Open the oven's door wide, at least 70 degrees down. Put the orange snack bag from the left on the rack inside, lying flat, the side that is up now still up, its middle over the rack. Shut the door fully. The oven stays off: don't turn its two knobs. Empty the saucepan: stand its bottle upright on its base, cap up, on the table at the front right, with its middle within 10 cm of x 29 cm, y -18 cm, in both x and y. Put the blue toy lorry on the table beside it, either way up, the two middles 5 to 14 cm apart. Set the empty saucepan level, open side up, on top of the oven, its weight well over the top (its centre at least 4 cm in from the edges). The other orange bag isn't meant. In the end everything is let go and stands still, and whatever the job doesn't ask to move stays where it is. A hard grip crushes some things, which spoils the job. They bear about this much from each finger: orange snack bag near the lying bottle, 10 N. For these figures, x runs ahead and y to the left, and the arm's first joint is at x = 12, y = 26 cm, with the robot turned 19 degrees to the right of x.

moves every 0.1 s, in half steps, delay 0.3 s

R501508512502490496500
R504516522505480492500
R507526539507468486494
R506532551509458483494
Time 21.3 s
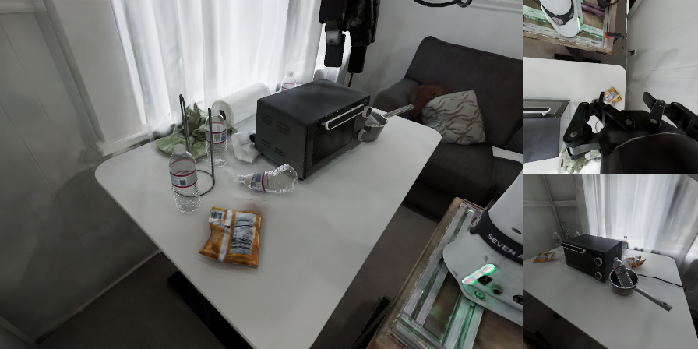C540 R531532339500594465439472425088e638459312

R504532556510452479488
R502532560510450477493
R500530560510450477495
R500528560510448477500
R502526560510448477494
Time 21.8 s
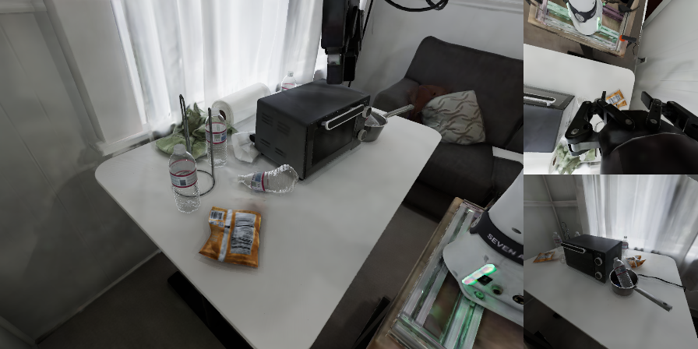C540 R534539347515595473455482412075e632458316

R502526560510448477494
R502526560510450479487
R502526560510450479494
R502526560510450477493
R502524560510450477500
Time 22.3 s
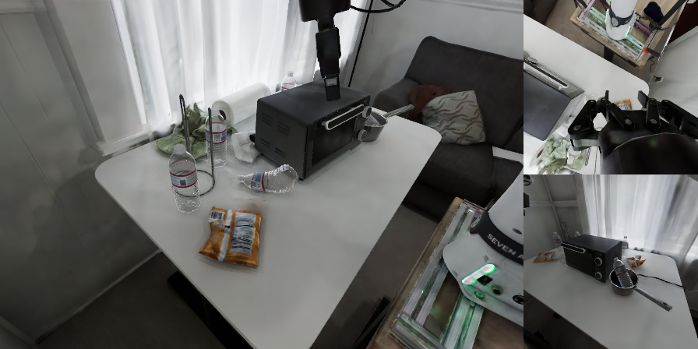C540 R535547358533593486482492402069e621458322

R502524560510450477494
R502524560510450477494
R502526562510450479488
R500526562510450479493
R498528562509448481495
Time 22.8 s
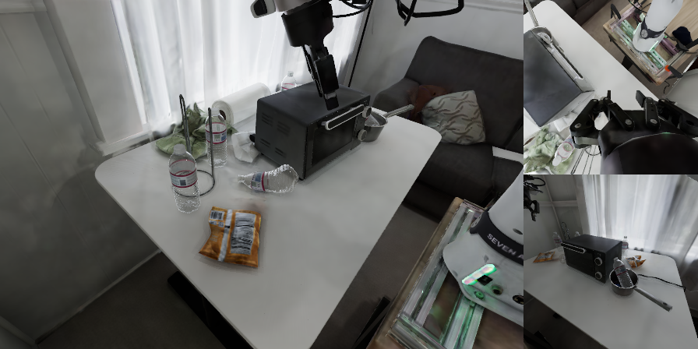C540 R537554368547588504511499401056e613459327

R496532562509448481500
R498534562509448481494
R502536560509448481494
R504538560511448481487
R506538561511448483494
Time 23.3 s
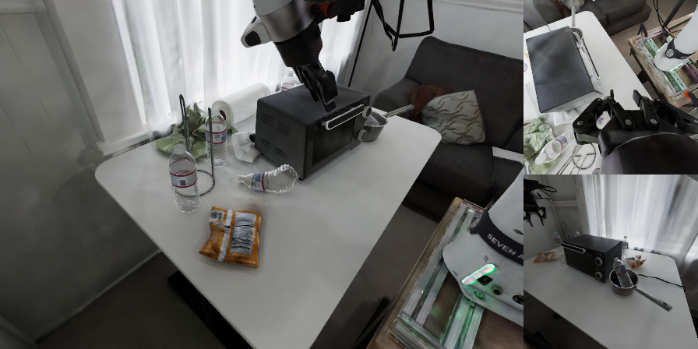C540 R538560380554580525540501408049e607460329

R510538555509456485495
R515536547507466488500
R515532541505474492500
R512522533502482494500
R514518529500488498500
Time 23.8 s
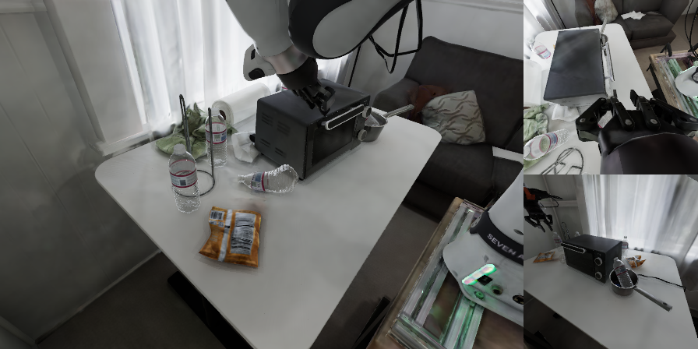C540 R539567390553572544563500423036e605461331

R512514527500492500500
R512514527500494500500
R512512525
R510512523
R510514523
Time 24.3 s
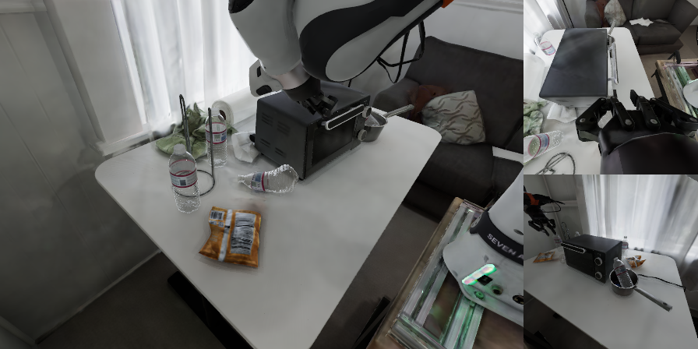C540 R542572393552571548568499427036e604461331

R510514523
R507510521
R505504516
R501500514
R501500512
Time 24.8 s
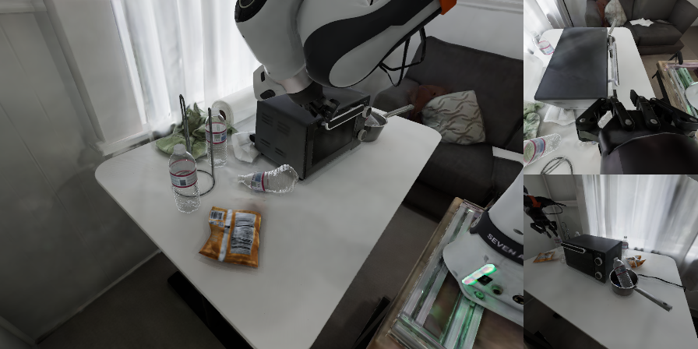C540 R544574395553570548568499427036e604461332

R499500512
R501498512
R501498510
R501498508
R502498504
hold
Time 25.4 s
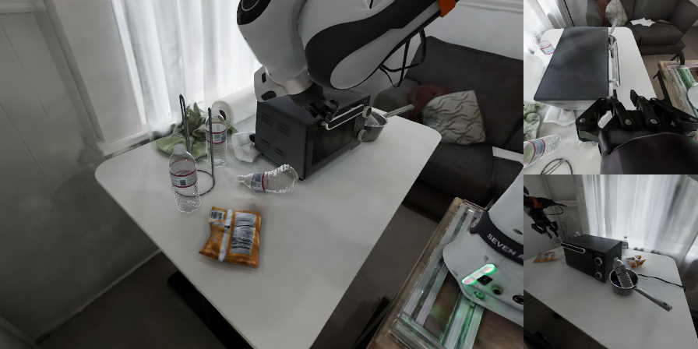C540 R544575396552570548569499428036e604461332

hold
R502496498
R502496498
R502496498
R500496498
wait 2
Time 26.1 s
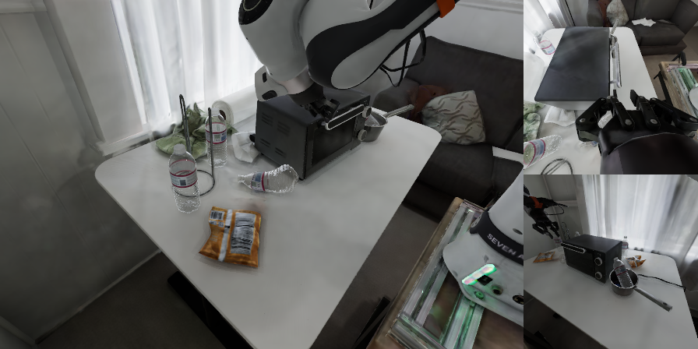C540 R544575397551571549569499428036e604461332

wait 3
R508514507
R517526515
R523534522
R528538528
R524536528
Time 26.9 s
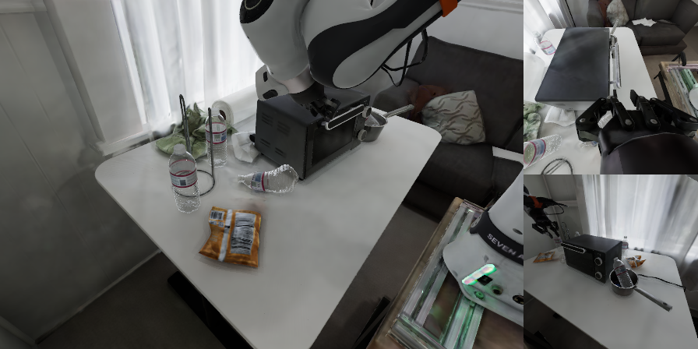C540 R544575397551571549570499428036e605461332

R520534526
R516534523
R515534521
R515534519
R517532517
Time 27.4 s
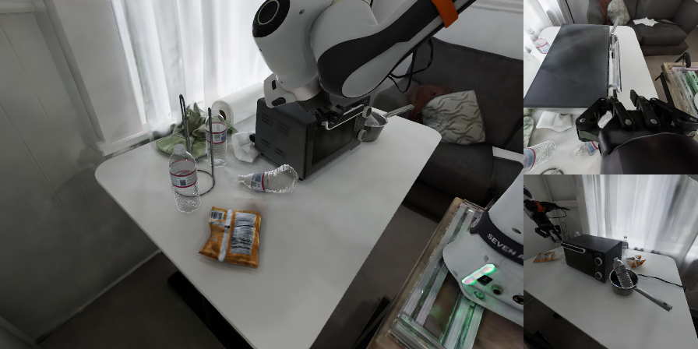C540 R549580401551571549570498429036e605461333

R511526513
R505520510504504502500
R499514508504504502500
R498512506504504502500
R504512500508506507500
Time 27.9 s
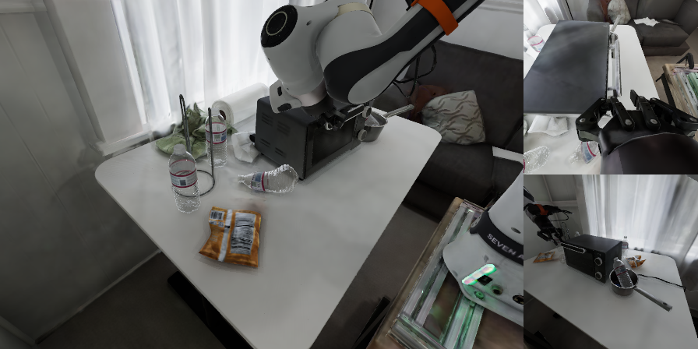C540 R552583402551571549571498430036e605461334

R513514493513506511500
R519514485515504513500
R526510478515504515500
R530504472517502515500
R530500468517502515500
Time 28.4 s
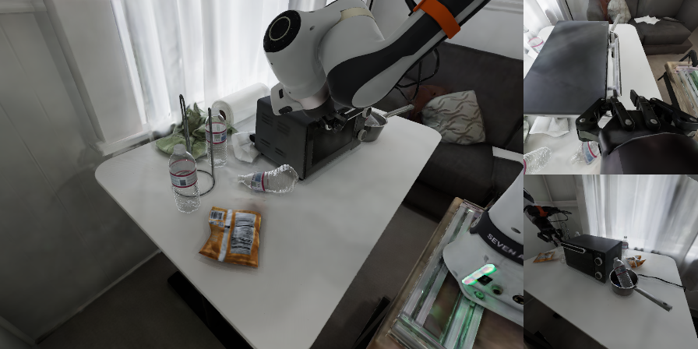C540 R553585402549571551570503429036e606461333

R531500466519502515500
R531500466519502517500
R531502466519502517500
R528502468519502519500
R528504468519502519500
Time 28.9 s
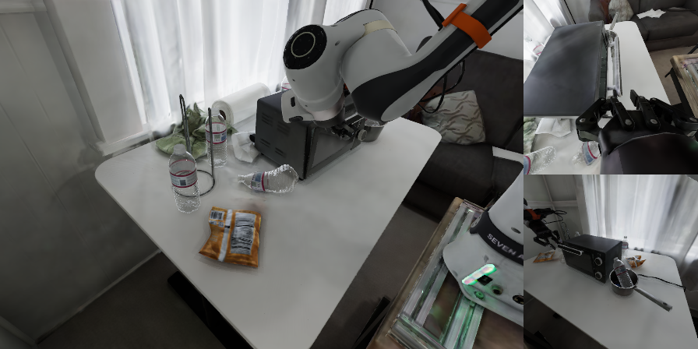C540 R557587398543570557569515429036e611459330

R526504470521502520500
R526506472521502520500
R524506472521502520500
R520506471521502520500
R518506471521502520500
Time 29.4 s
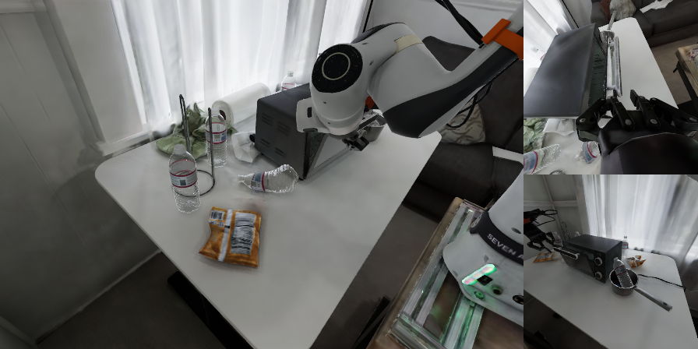C540 R562590393536568564567529431036e616458325

R510506469521502520500
R505506464521502520500
R497506462519504517500
R491506459519504517500
R489506461521508518500
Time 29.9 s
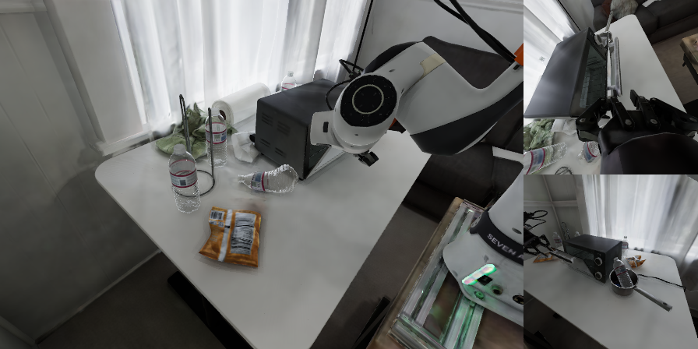C540 R566593388531564571563542435036e618458323

R488510465523512516500
R494520470523520516500
R496530472523530516500
R498538474523538516500
R496544474521544516500
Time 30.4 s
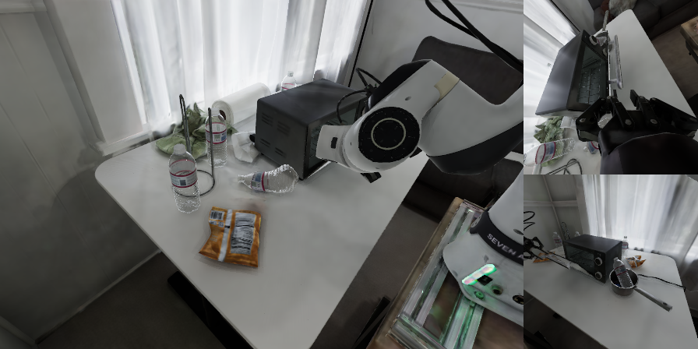C540 R566596381527560575555554437036e615458322

R496548474519550515500
R498550472517554515500
R498550472515556515500
R500550474515556515500
R500550476515556517500
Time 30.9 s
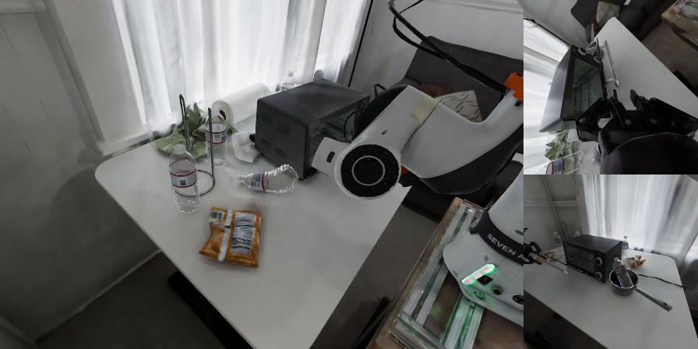C540 R568603377537556574533567433036e603461328

R503550480517556517500
R505550482517556519494
R507550486519554519494
R507550488523548520495
R505552490525544520500
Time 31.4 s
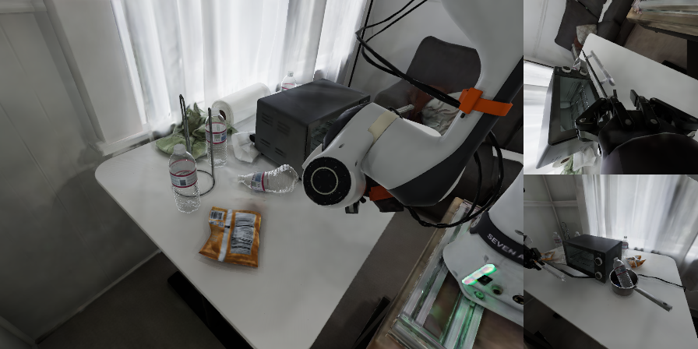C540 R569611373550558565505573431036e592466334

R505554492525540520494
R505554492525536520494
R500552496525530518495
R498548498525526516500
R488540497521520514500
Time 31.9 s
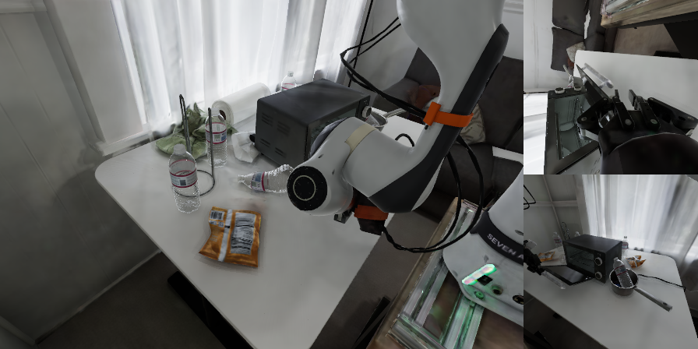C540 R571621370557559557476579443024e583472339

R480532493519516511500
R473522490514510507500
R469512488512506503500
R471506488508504499500
R480500493508504497500
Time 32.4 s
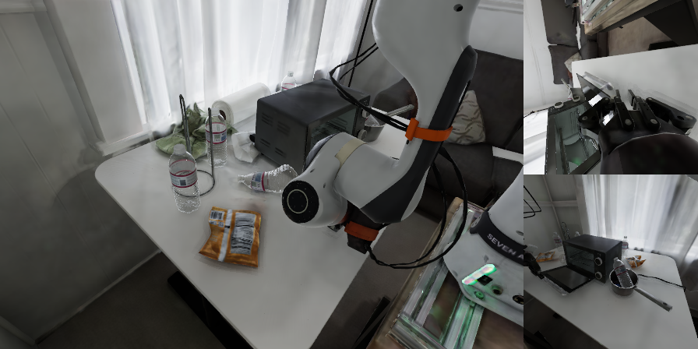C540 R571627368558559556462580454024e577477341

R487498491508504497500
R489498487506506494500
R487498483506506494500
R487498481506506494500
R487498481506506494500
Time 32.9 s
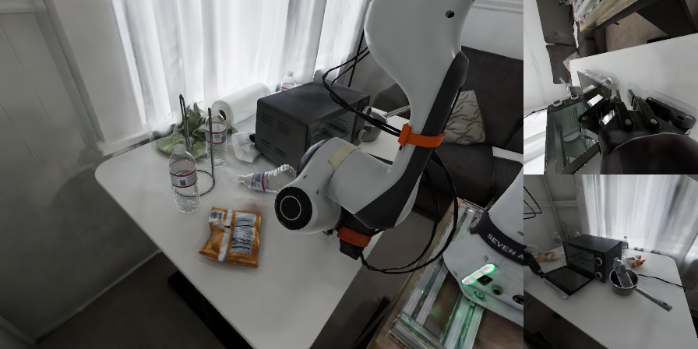C540 R567628366556560557460580455024e575478341

R493498483506506494500
R497498488506506494500
R501498490506506494500
R501498490504506494500
R501498490504506494500
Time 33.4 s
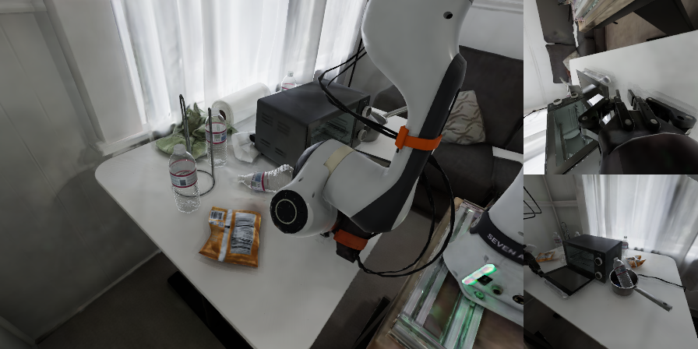C540 R564628365556560557460580455024e574479340

R501498490504506494500
R501498492504506494500
R498500494504504496500
hold
hold
hold
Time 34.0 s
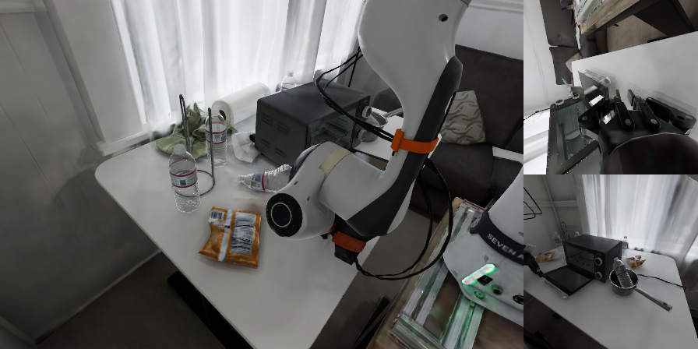C540 R565628364559557557461582458024e573480339

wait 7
R498472498
R492446493
R489418489
R485400485
R485390485
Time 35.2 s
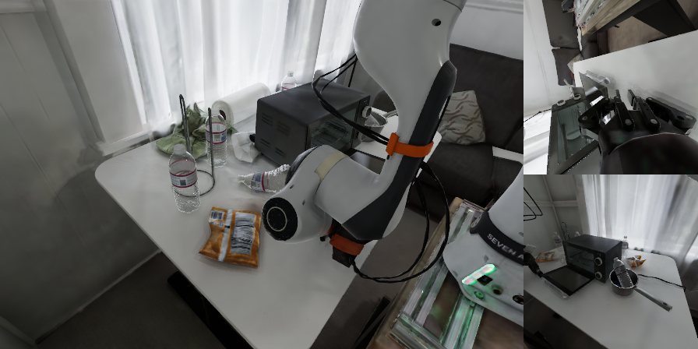C540 R564627363560556557461583460024e573479338

R489388485496494500500
R481396487496498504500
R473406490493500510500
R450442496493508520506
R431472505490514527506
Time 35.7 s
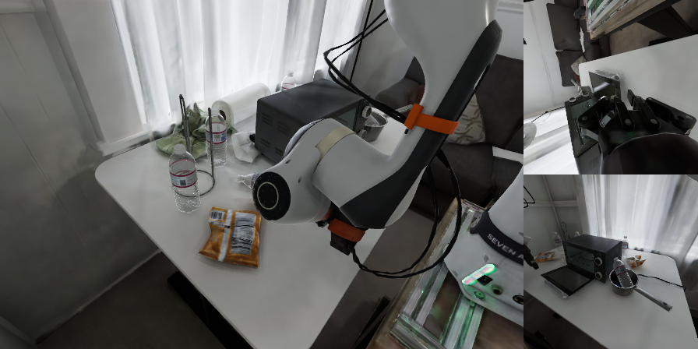C540 R560610361560557556459582461024e582471334

R439494506490512523505
R427512511490516529507
R419522512490520533507
R429522511492518529507
R421524512492522531506
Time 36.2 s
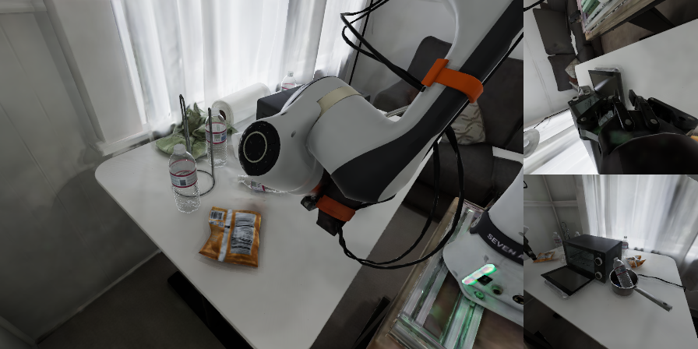C540 R550603360556566551446575462030e589467331

R413530510492524533506
R425530507492520527505
R419532510492520529506
R413534510490522533507
R425532509492520529505
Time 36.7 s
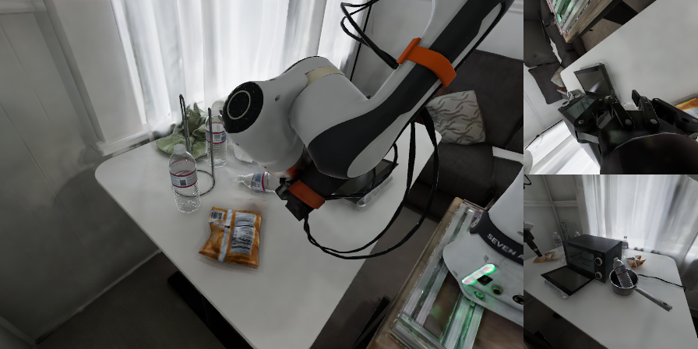C540 R536605362547578541427561468044e589467334

R419532510492522531507
R411532512492524533507
R423530509492520527505
R417530510492520529506
R409532511492522533506
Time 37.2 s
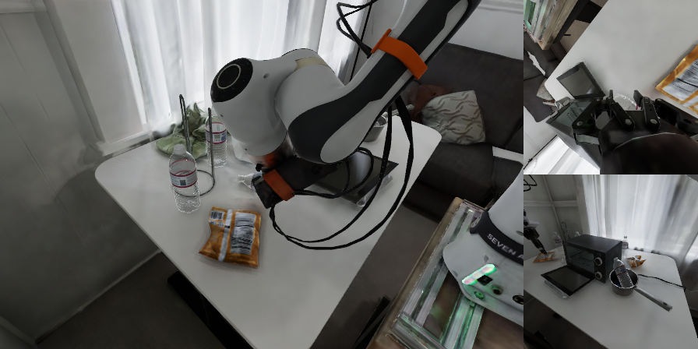C540 R523608363536587533414544476057e587469337

R423530509492518529506
R417530512492520531506
R411532512492522533507
R423528511492520527505
R425528511492518526507
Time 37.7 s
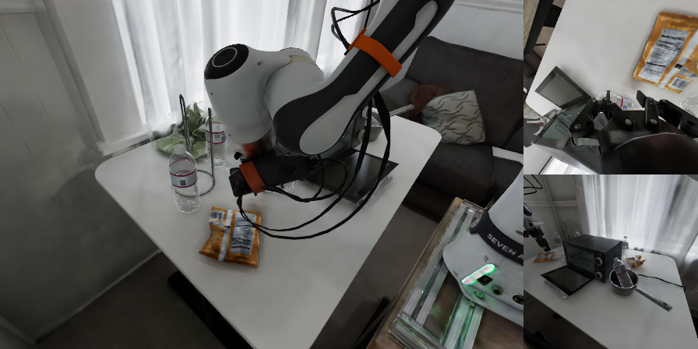C540 R509611364522594526405527486064e584471339

R431528509494516526507
R433526509494516526505
R441524508494514522500
R455528513495510516500
R467528514497506512500
